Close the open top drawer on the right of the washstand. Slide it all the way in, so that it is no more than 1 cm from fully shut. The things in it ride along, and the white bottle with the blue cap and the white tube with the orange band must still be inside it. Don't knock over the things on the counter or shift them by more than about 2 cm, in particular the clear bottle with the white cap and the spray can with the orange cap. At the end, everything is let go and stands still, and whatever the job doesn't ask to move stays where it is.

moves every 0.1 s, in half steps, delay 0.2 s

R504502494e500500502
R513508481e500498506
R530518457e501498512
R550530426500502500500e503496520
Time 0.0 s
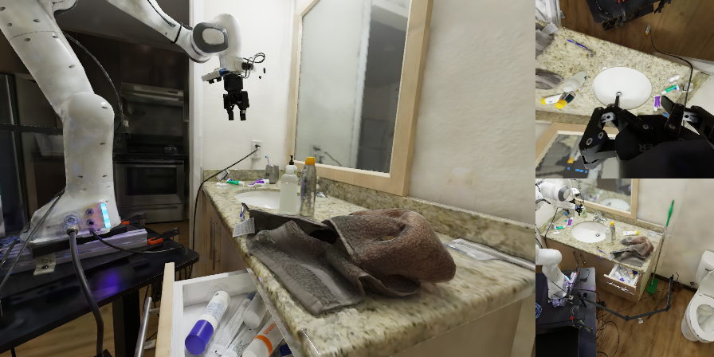C508 R469477470509598518438492578088e360401396

R565542395e507494526
R576552367504502498500e510494533
R582562342504504498500e516494537
R579570315506504498500e522494537
R570576293504504496500e528494535
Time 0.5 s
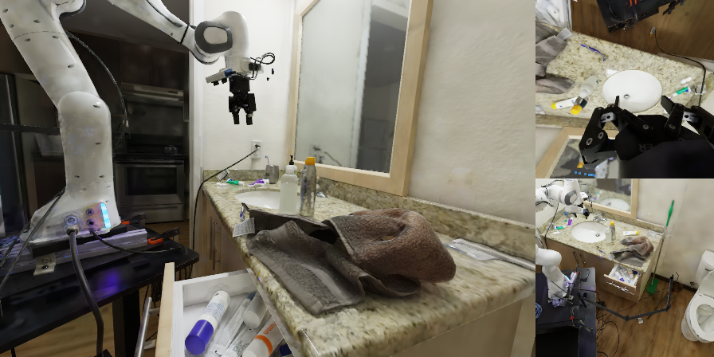C508 R478483453509598517440492579088e360401399

R557582270504506494500e535494532
R538586253504508492500e539496526
R514588240502508492500e543498518
R487590233500510490500e546500508
R461590232500510490500e546500498
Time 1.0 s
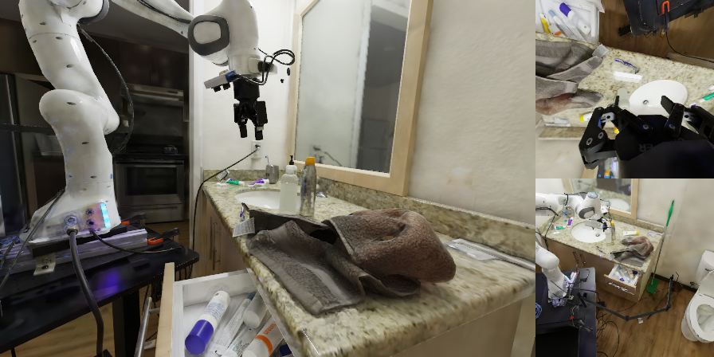C508 R488498410511598518444491583088e365400405

R436588239499512488500e545502490
R414586250497512488500e543504482
R393584267494512490500e537506476
R380578290494510490500e533506470
R373572316494510492500e528506467
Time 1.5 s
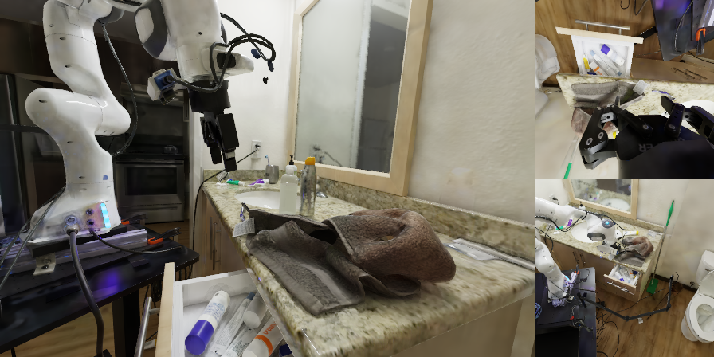C508 R476515358518597517452493587088e373400404

R373564342492510492500e522508467
R382556368492508494500e515506469
R397546397492506494500e511506473
R419536424494504496500e507506478
R448524452494502496500e505504486
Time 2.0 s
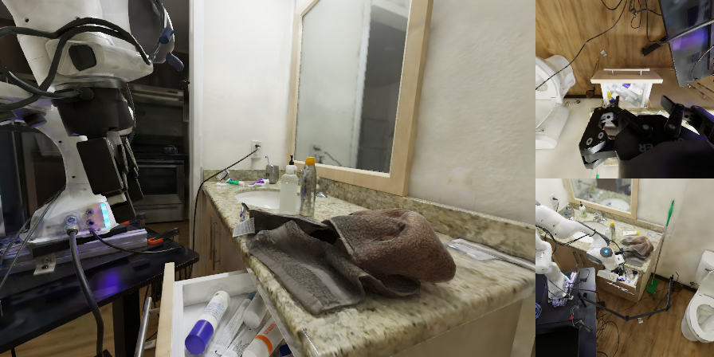C508 R451528325522597513459497591088e377401398

R475512473e502502492
R495504486
R500500492
R502498492
R502498492
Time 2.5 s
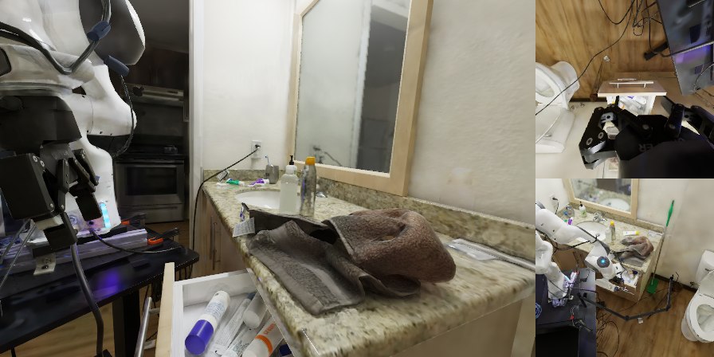C508 R442532317523597511461499592088e378402395

R502498492
R500500494
hold
hold
hold
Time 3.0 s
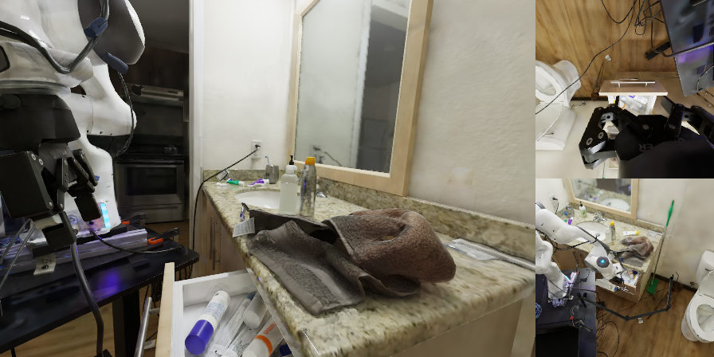C508 R442532317524597510460500592088e378402395

hold
hold
hold
R502516502500500500460
R500532502500500500460
R500560502500500500460
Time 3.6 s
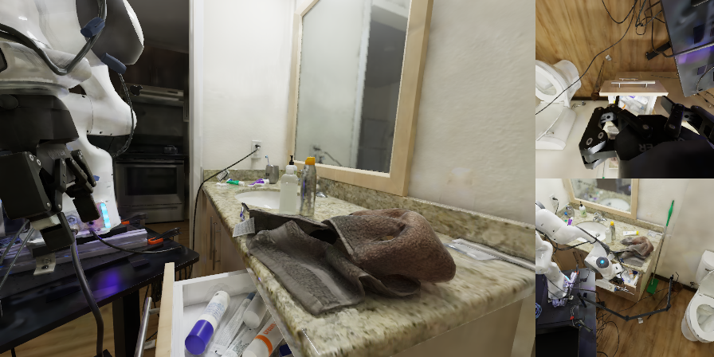C508 R442532316524597510460501592086e378402395

R498582500500500502460
R498594498500500502460
R500602496500500504460
R500604496500498504460
R502604494500498502461
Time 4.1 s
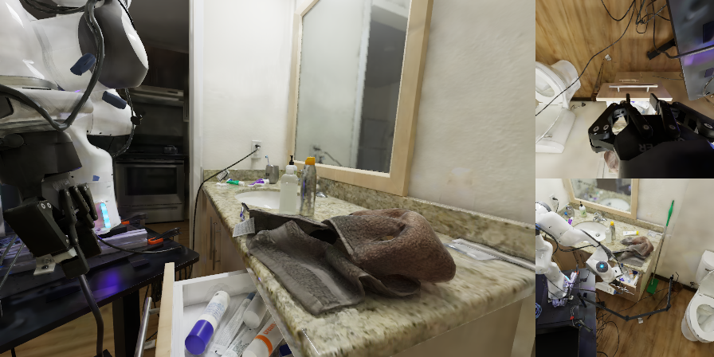C508 R442543317525596509461501592043e384404391

R504574490500498502470
R507574486500498502479
R511576484500498500489
R513584485
R513596485
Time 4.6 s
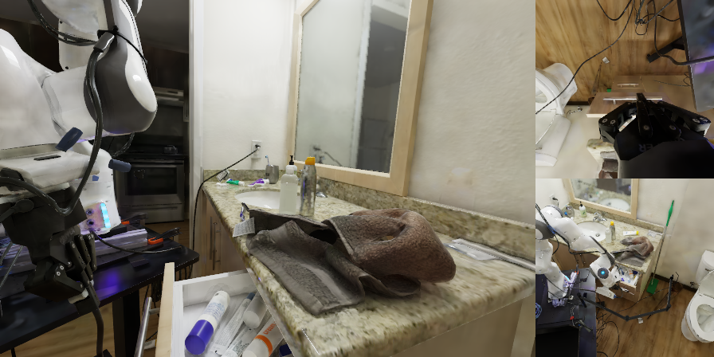C508 R441560319524597510461501592001e395410383

R517602485
R517576485
R529562489
R542548494
R556530499
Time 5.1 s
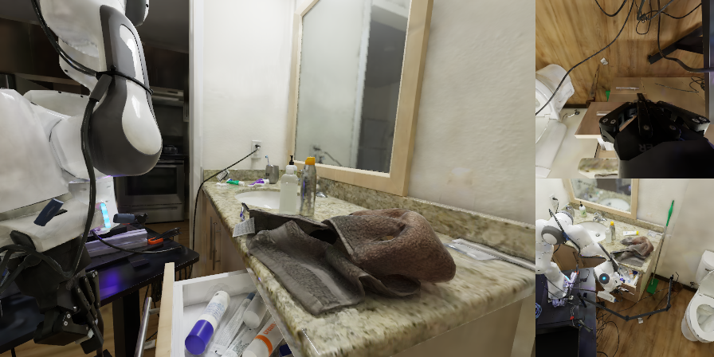C508 R441576320523597510461500592000e404418374

R564518505
R566508505
R564502507500502498500
R568500511502502494500
R571502513505504488500
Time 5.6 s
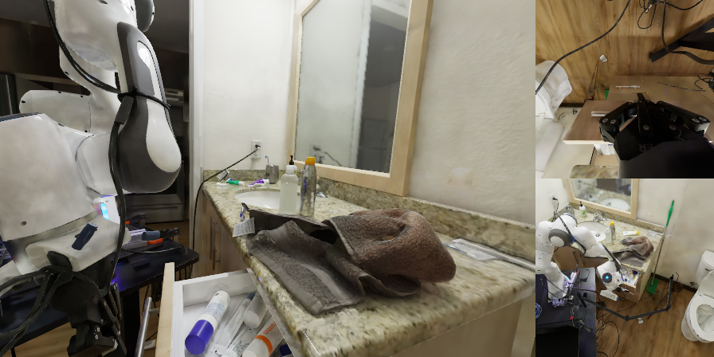C508 R448580322524596511459500591000e408422372

R581502520507504482500
R595502524509502478500
R607502529511498474500
R613500533513498471500
R589500522511498476500
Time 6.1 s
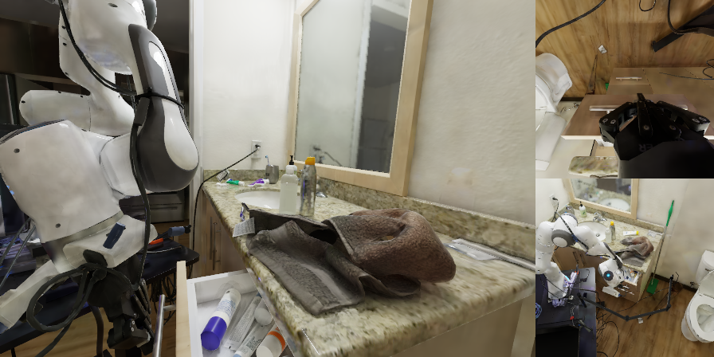C508 R459581326532594512461501592000e410424372

R589500522511498476500
R593498524513498475500
R575498518511496478500
R593494524513496475500
R611490531513496471500
